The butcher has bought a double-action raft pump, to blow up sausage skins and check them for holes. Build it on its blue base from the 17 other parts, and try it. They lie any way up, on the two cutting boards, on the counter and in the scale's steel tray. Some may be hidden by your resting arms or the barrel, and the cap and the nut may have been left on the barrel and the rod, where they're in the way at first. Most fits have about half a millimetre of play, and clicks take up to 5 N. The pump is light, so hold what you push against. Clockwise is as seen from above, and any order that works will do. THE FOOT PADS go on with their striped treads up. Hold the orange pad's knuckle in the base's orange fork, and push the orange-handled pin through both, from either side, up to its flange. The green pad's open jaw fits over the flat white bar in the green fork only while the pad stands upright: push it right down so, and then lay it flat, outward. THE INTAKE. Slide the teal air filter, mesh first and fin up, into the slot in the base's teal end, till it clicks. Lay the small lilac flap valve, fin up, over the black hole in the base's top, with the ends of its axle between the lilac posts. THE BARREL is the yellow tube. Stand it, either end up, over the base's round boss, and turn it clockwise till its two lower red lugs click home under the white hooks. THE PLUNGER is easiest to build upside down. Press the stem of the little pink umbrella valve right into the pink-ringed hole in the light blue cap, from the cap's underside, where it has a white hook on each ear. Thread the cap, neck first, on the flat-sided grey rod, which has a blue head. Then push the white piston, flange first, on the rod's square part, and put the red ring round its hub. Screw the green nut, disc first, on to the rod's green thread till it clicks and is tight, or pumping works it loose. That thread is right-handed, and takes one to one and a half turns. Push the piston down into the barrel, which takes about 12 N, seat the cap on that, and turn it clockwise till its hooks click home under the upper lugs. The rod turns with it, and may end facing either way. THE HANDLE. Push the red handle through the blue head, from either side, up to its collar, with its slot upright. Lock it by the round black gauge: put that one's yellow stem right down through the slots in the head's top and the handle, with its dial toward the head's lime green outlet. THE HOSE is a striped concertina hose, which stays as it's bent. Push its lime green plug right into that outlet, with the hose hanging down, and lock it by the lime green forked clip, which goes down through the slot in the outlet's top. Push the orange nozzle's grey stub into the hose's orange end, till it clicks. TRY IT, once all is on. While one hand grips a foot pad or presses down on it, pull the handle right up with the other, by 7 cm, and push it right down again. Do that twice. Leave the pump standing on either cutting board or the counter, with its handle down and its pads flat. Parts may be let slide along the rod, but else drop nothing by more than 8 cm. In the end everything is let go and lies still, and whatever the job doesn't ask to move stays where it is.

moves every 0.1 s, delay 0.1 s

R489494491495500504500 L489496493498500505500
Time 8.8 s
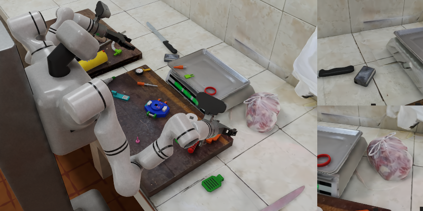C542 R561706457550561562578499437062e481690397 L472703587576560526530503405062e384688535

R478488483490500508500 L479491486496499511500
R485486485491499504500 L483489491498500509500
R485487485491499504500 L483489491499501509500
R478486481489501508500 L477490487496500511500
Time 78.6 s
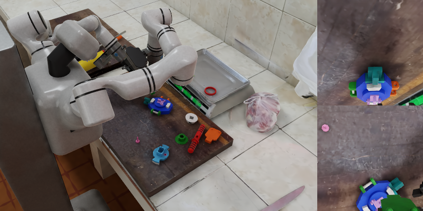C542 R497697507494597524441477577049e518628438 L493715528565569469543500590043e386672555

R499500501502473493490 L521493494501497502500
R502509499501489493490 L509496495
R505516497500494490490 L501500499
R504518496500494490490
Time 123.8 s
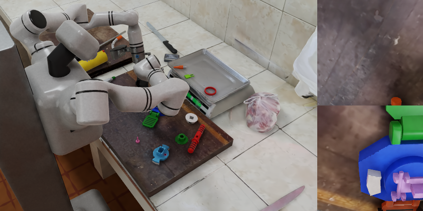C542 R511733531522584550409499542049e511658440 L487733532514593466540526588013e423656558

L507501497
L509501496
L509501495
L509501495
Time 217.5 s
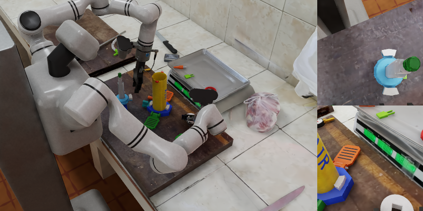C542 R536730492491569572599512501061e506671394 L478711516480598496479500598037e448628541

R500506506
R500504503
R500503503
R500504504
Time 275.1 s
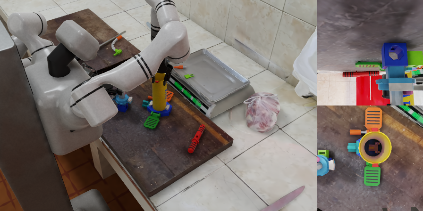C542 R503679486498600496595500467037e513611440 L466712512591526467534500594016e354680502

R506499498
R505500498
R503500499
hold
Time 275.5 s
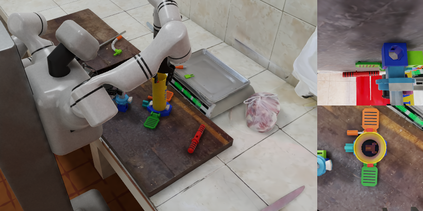C542 R505678485498600496595500468037e514610438 L466712512591526467534500594016e354680502

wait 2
R505500493500494500500 L500485501
R510500486500486500500 L500470503499501500490
R509500487500489500500 L500471503
R505500494500479501500 L501473508498506497490
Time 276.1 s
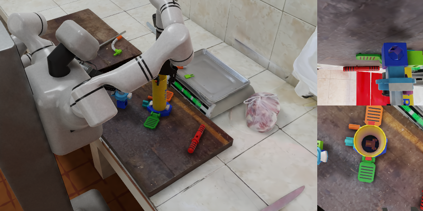C542 R507678482498600496598501479037e515610436 L466705513590526466535502594016e353679505

R501500499500464501500 L501469513495510495490
R499501500500468501500 L502471514496510496490
R499501500500464502500 L506476507490508499490
R499501500501453502500 L511477505485507501490e518504533
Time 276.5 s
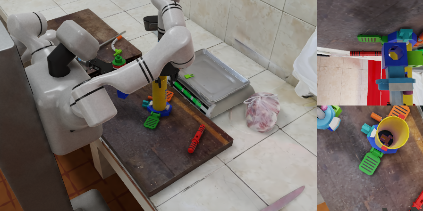C542 R508678481499600496597502525037e516611435 L467695517587519454545508589016e354679519

R499501500501450503500 L514478503483505502490e520505529
R499501499500450502500 L516480501483504502490
R499501500500450502500e499499501 L515482499482505504490
R499500500500450502500e499498501 L515483499482504505490
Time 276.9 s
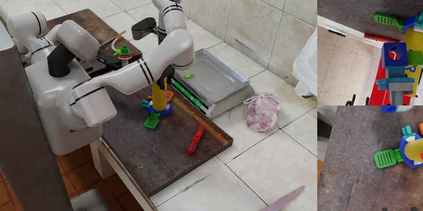C542 R508678481499600496552504585037e516613435 L472687518583510445550532581016e361680530

R500499501501450502500 L515483498483504505490
R499499501501450502500 L515484498483504505490
R499501500501450503500 L516484499483504505490
R499501500500450503500 L516484499483505505490
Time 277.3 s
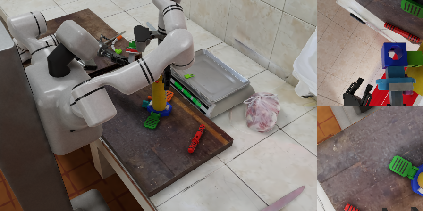C542 R508678481499600496478503597037e516613436 L478681517579503439550555567016e368680538

R500501500500451502500 L516483499483505505490
R499500501501450502500 L515483498483505505490e523503510
R505500493501463502500e502495491 L515483498483505505490e524503508
R511501484500477501500e505493481 L516482498483505505490
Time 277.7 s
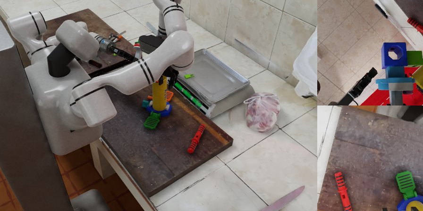C542 R508678480498600496418501558037e517615436 L484676516575495434548574547016e377680543

R515499480500482500500 L516482498483506506490
R514499480500482501500 L515483497483507506490
R508500487500490501500 L516483498483507505490
R503500495e500492491 L518482497483507505490
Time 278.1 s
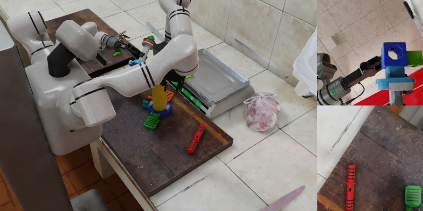C542 R514678473498600496406500533037e518613429 L490670515570485430542587524016e386680547

Re498490495 L520483495486505503490
R500498502 L520486493491504500490
L517489493493503500490
L514490494494502500490
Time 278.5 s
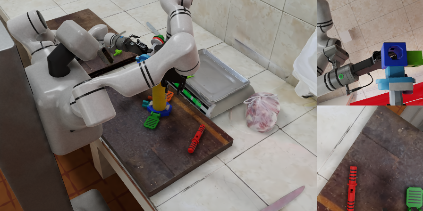C542 R514678473498600496405500532037e518611427 L498665513566477429539592507016e396680548

L507493497481507516490
Re498492496 L502496500468512532490
Re497490496 L500497502465513536490e501497503
R500498501 L501498503465513537490e501498502
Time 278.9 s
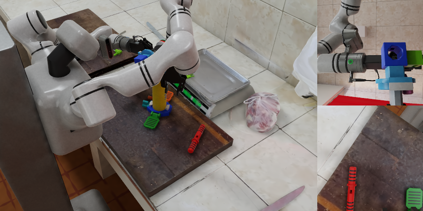C542 R514679473498600495405500532037e518610427 L500664512565474428507596472016e399678549

L501498501465514536490
L500497501465514536490
L500497502465513537490
L500497503466513537490
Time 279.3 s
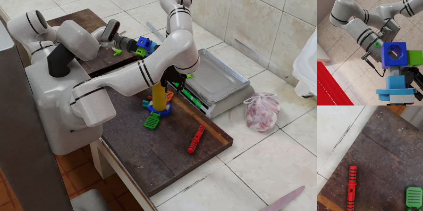C542 R514678473498600496405500532037e518609427 L500664512564474428456564437016e399677551

L500497502466513536490e499496504
L501496502465513536490e500498502
Re498493497 L504498499482506518490
Re498493497 L506499497500500500490
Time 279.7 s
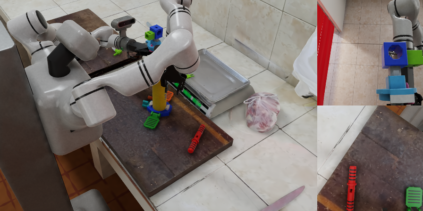C542 R514679473498600496405500532037e517608426 L501664512565474429425490435016e398675553

R501498501 L507498496504498496490
L507497496503498496490
L506497496502498496490
L506497496502499496490
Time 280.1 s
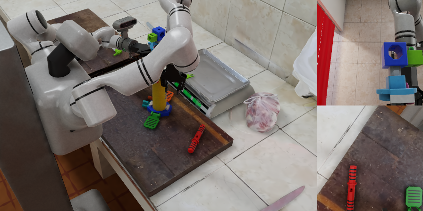C542 R514678473498600496405500532037e517607426 L503665511566476429426494433016e399675553

L506497497503499496490
L503497499501499497490
L501497500
L500497501
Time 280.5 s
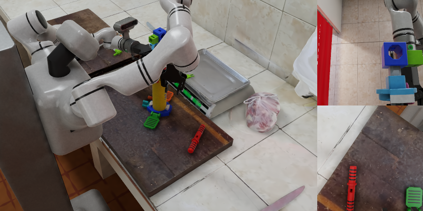C542 R514678473498600496405500532037e517607426 L505664509566475429426500432016e401676552

L500497501
L500497501
L500497501
L500498500
hold
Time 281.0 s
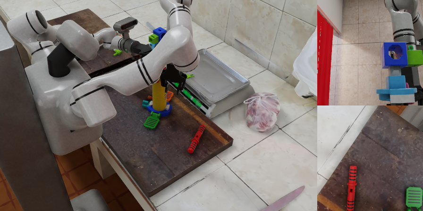C542 R514678473498600496405500532037e517607425 L505664509566474429427500432016e401676552

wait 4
R503493510506503500500
R507486519511506501500
R510481522514507501500
R510481523514507502500
R510481523514508502500
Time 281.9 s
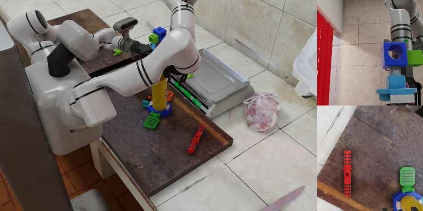C542 R516672480497599511408493538037e517606422 L505664509566474429427500432016e401676552

R510481523514508503500
R510481523514507503500
R510481523513507503500
R506489513508504502500
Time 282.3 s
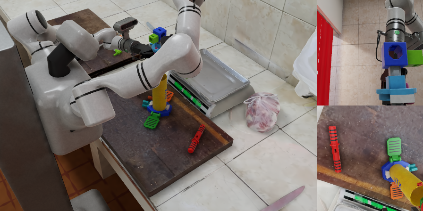C542 R520664490496595531413482545037e517605417 L505664509566474429427500432016e401676552

R502497504502502501500
hold
hold
hold
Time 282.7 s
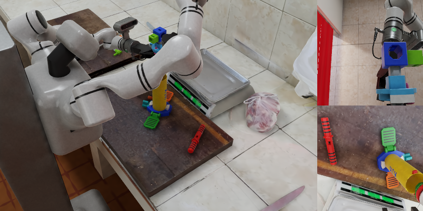C542 R521662493496593536414478546037e517605416 L505664509566474429427500432016e401676552

hold
L500505500
L500509500501499501490
L501515501
L501519500
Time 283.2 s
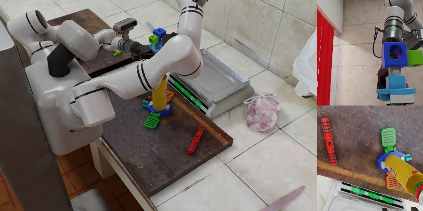C542 R521663493496593535414478547036e517605416 L505665509566474430427500431016e401677551

L501519499501499501490
L501515498
L500512499
L500512499
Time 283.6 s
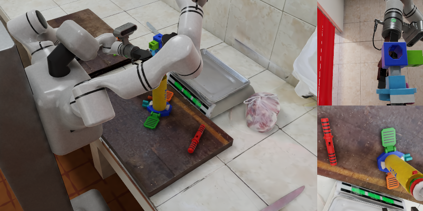C542 R521663492496593535414478547036e518605416 L505671510567475430428501430016e402678549

L500511498
L500512498
L501512499
L500512499
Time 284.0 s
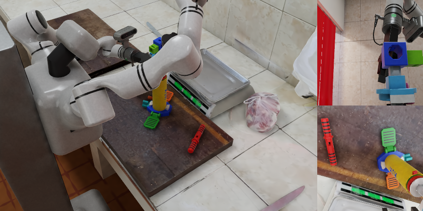C542 R521663492496593535414478547036e518605416 L505675510567475430428501430016e403679548

L500512498
L500512498
L501513498
L501515499
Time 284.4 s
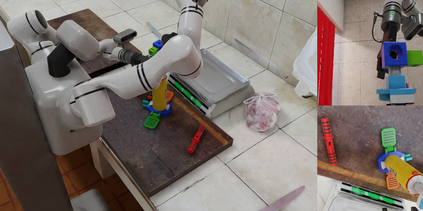C542 R521663492496593535414478547036e518605416 L505677510567474430428501430016e405679547

L501514499
L501515499501500503490
L501515499
L501514499
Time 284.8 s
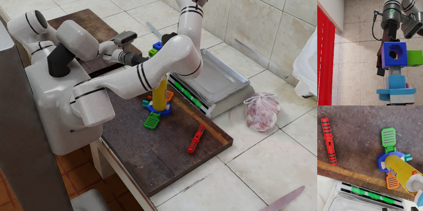C542 R521663492496593535414478547036e518605416 L505680510567473431428501431016e407680546

L501514499
L501515499
L501514499
L501511499
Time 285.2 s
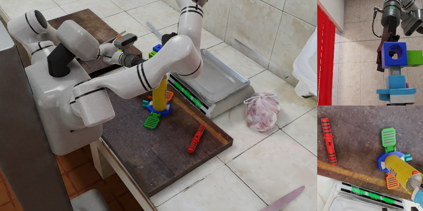C542 R521663492496593535414478547036e518605416 L505682510567473431428501431016e409680546

L501509499
L500508499
L500508499
L500508499
L500507499
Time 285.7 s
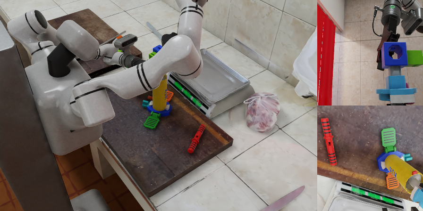C542 R521663492496593535414478547036e518605416 L505683510567473431428501431016e409680545

L500505500
L500503500
L500502500
hold
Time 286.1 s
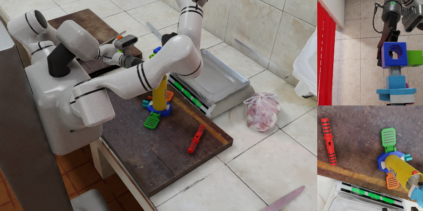C542 R521663492496593535414478547036e518605416 L505684509567475430428500430016e409680545

L500500499500500500514
L500499500500500500510
L500498500500500499507
L500494501
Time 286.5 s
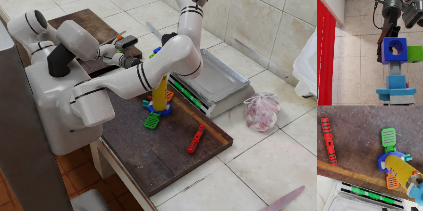C542 R521663492496593535414478547036e518605416 L505686509568477430428500431025e409680545

L500495501
L500497500
L497499503500500500517
L493501507500500500517
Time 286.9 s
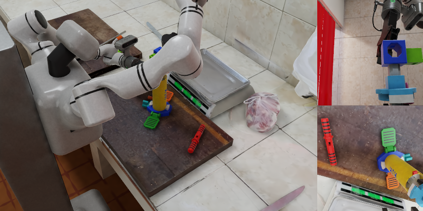C542 R521663492496593535414478547036e518605416 L505685509567476430428500431027e409680545

L494501506500499500531
L498501504500499500522
L500501501500500500513
hold
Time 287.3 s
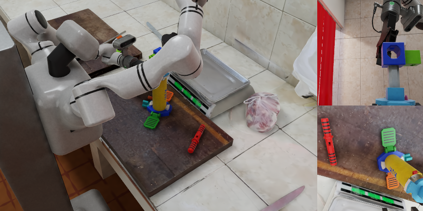C542 R521663492496593535414478547036e518605416 L503685511567475430428500430060e408680546

hold
hold
hold
R492492508497504499511 L491504509
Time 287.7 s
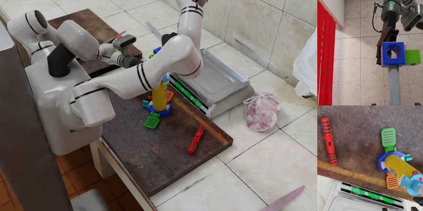C542 R521663492496593535414478547036e518605416 L503685511567476430428500430061e409680546

R483484517494507498511 L482508518
R480482521495504497507 L483508519501500501500
R480486521494505497500 L489510515505500505500
R478487522492508497500 L491514512508500507500
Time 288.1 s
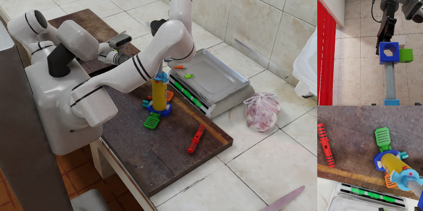C542 R516658498501596528419484556047e512600428 L498688516568477430428500431061e408678548

R473486526492508496500 L489518512509500508500
R472489527492509495500 L490520511510501510500
R472492527492509495500 L491520510512501511500
R478496519494506497500 L494514508510500508500
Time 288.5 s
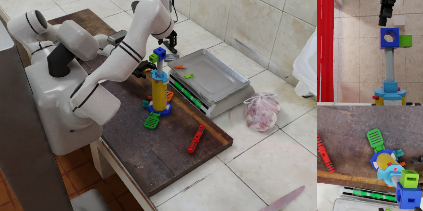C542 R508653508510598516428496569047e500595447 L495695520569494428427500431061e402675553

R488499509497502498500 L493516508510501508500
R497500502 L491522508512501511500
L491524511514501513500
L490523511514502513500
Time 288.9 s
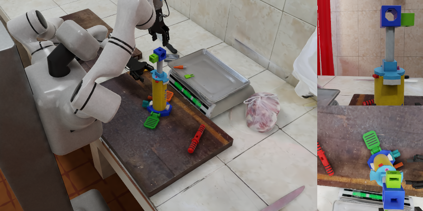C542 R504652511512598512430500572047e490595456 L492702523567515428427500432061e396670557

L491521511513502512500e493485509
L493517509512501509500e495489507
L495513507510501507500
L496509504505501504500
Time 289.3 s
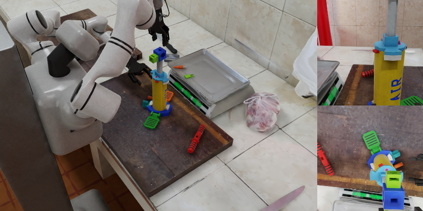C542 R504652511512598512430500572047e490595456 L489710527562536431426500433061e393664561

L497507504504501503500
L497508504504501504500
L497508504505501505500
L497507503505501504500
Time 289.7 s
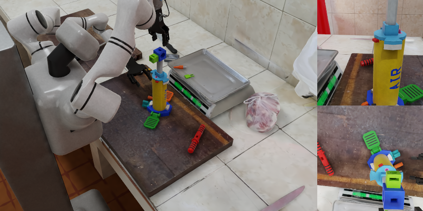C542 R504652511512598512430500572047e490595456 L488713528559544432425500434061e393661563

L497507503505501504500
L497508504504500504500
L498505503504501503500
L498503501
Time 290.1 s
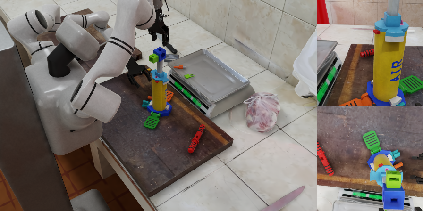C542 R504652511512598512430500572047e490595456 L487715529557550434425500434061e393659564

hold
L499502501
L499502501
L499502501
hold
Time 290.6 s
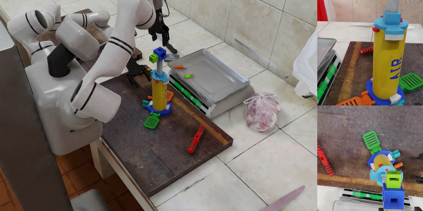C542 R504652511512598512430500572047e490595456 L487715530556552435424500435061e394658564

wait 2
R499515499500502501500 L507492491496500497500
R498530497500504502500 L515484482492500494500
R500524497 L513486484493500494500
R502516499501501501500 L514486484493500494500
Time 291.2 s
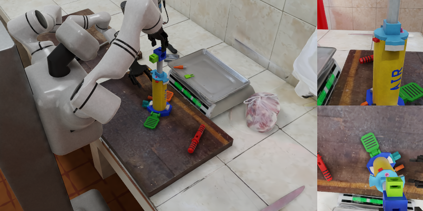C542 R503658511512599511433500574047e494597454 L490713527557547433424500435061e395660563

R501516502 L519481480491499493500
R502517501 L518481479492500493500
R502514501 L516485482493500494500
R502511501 L515487484494500495500
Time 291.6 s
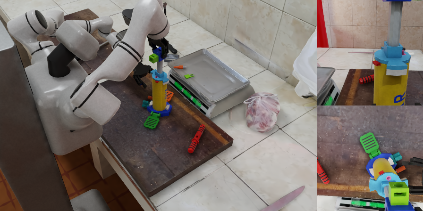C542 R503665511511599512433498575047e499600452 L496706519561534428424500435061e397665561

R501509501 L513489486495500496500
R501506500 L508492491497500497500
R500503500 L508497493e503508494
L508499493
